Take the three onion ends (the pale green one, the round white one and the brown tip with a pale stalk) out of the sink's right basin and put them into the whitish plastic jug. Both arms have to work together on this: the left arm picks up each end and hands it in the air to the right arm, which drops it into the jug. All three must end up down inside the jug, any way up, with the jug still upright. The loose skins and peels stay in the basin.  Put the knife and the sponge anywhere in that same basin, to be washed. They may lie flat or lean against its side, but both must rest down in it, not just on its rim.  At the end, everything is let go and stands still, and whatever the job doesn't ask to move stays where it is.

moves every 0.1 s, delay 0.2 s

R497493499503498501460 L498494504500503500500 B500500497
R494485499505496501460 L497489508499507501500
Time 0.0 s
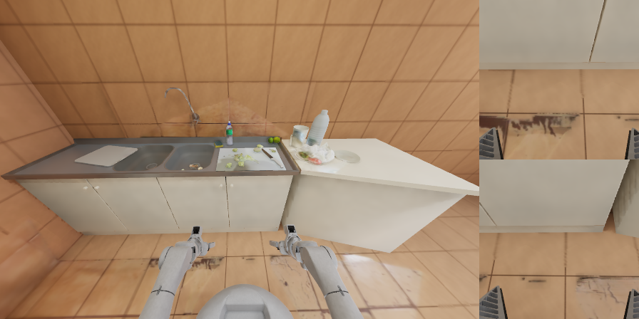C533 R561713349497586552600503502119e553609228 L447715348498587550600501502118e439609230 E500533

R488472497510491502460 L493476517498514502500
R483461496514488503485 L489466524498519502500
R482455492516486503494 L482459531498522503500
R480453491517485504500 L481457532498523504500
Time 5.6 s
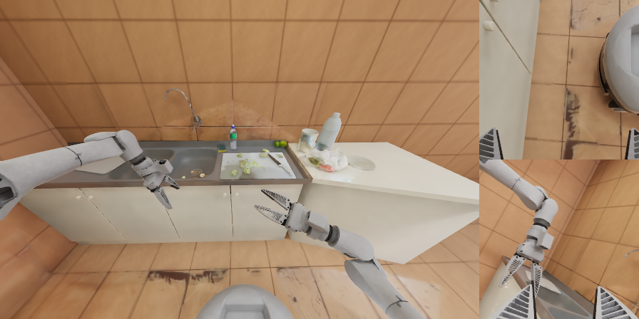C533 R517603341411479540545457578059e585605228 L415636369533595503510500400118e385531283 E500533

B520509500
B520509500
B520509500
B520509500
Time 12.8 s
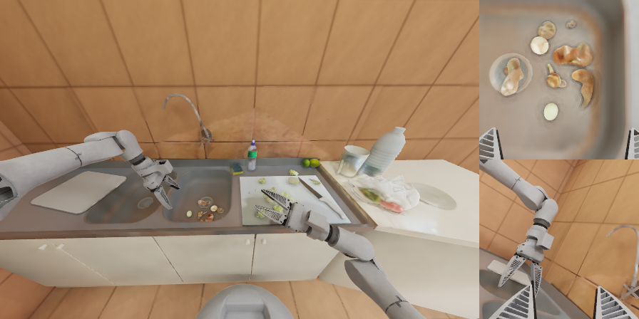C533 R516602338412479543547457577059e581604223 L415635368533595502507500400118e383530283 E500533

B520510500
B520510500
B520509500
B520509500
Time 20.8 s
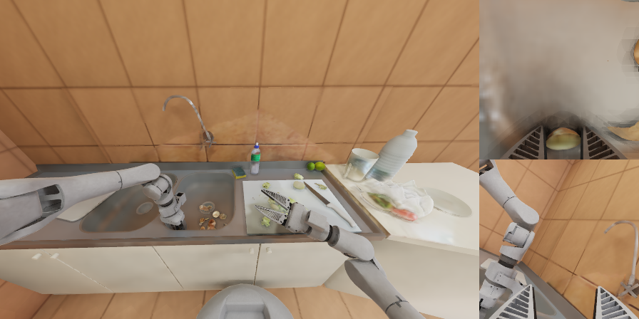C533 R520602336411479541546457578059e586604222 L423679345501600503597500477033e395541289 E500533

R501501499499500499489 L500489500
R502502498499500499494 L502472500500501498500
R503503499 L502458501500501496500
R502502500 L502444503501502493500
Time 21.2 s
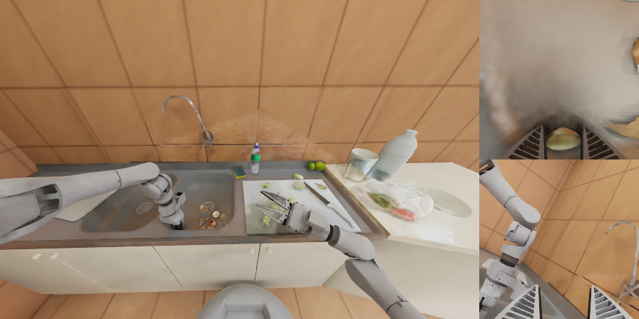C533 R520602335411480541545456578047e587604222 L423676345501600503597499477033e394539288 E500533

R501502500 L503436502501504491500
R501502500 L512439501500505488500
Re506498499 L519446501500505487500
Re507498499 L528459499501505486500
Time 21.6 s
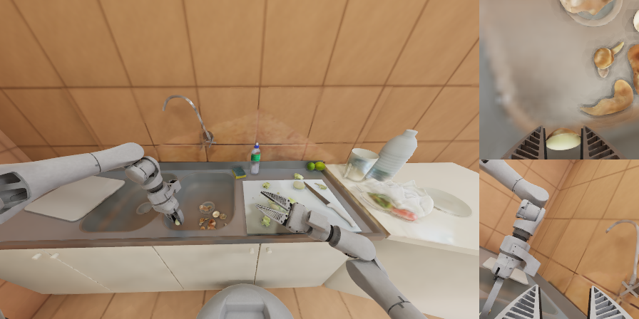C533 R520603335411480541545456578047e587604222 L426655345513599503596488473033e389530282 E500533

L534468498501506485500
L539475496500506485500e499489498
L542477496499506484500e501491501
L545469506502506483500
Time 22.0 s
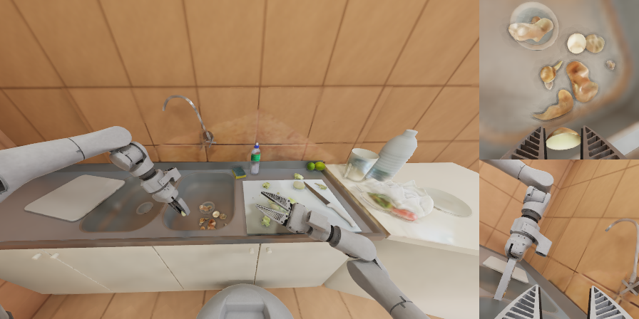C533 R520603335411481541545456578047e589604222 L439639344534594501588468466033e387525278 E500533

L548471503502506482500
L553471499501507480500
L556470498501508479500
L559469499501508478500
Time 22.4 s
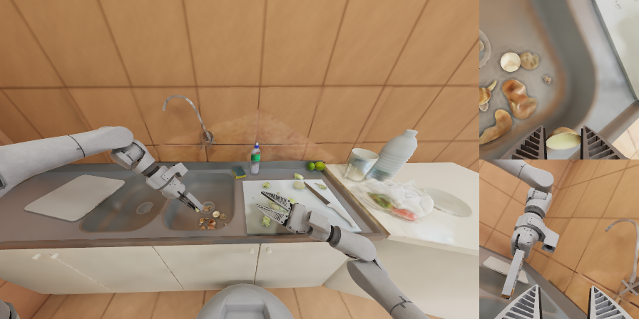C533 R520603335411481541545457578047e589604222 L458628343557582497574447459033e387524279 E500533

L560469498501509478500
L560469498501509478500
L560469497501508478500
L557472497500508479500
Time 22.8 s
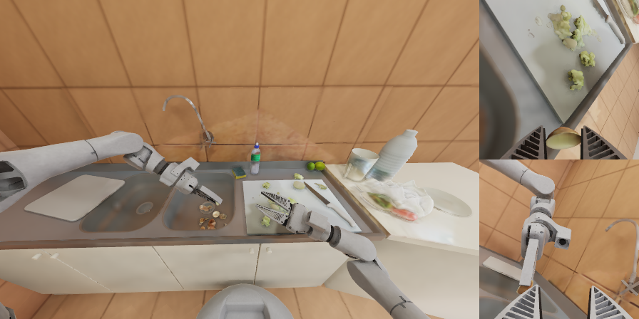C533 R520603335411481541545457578047e589604222 L482615342579560490548428451033e390527284 E500533

L556471497500508479500
L543479498500506484500
L529486498500504489500
L514492499500502495500
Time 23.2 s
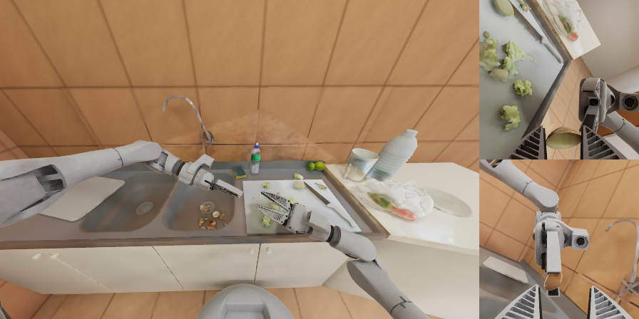C533 R520603335411481541545457578047e589604222 L504603341592535481521418447033e396533291 E500533

L505496499
L502497500
L501497500
L501497500
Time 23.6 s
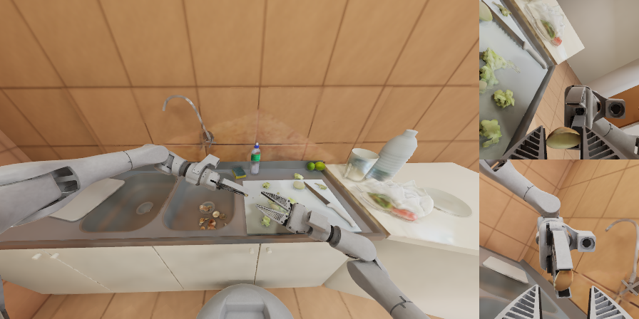C533 R520603335411481541545457578047e589604222 L509601341593530478514417446033e398536294 E500533

L501497500
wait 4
R496499502
R491498504
R482496508
R477494512
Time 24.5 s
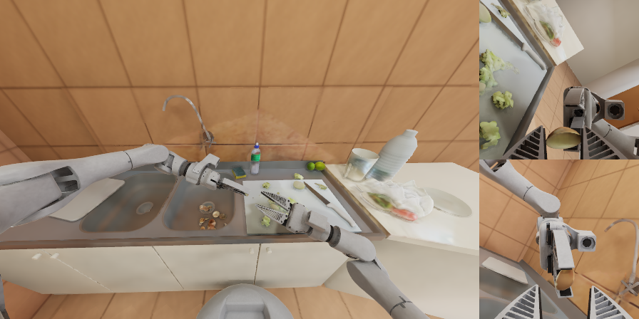C533 R519603335411480541546457578047e588604222 L510600341593529478514417446033e398536294 E500533

R476493513
R478493512
R482494510
R486495509
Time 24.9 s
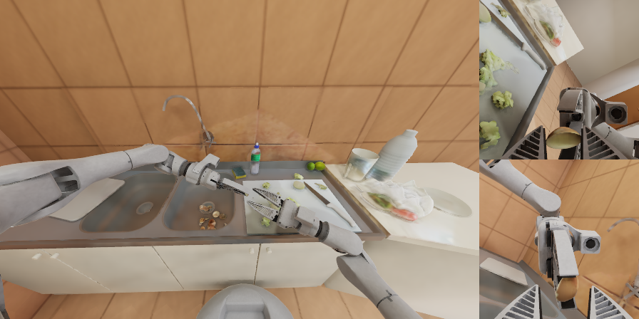C533 R511601339411480541545457578047e585605224 L510600341593529478514417446033e398536294 E500533

R491497506500500500495
R495498503500500500495
R498499502500500500493
R499500502500500499493
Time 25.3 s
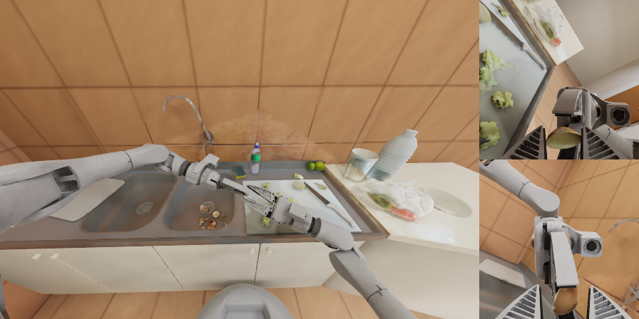C533 R506600341411480541546457578044e583606225 L510600341593529478514417446033e398536294 E500533

R499500502500500499493
R499500501501500500493
R500500501501500500493
R499500500500500500493
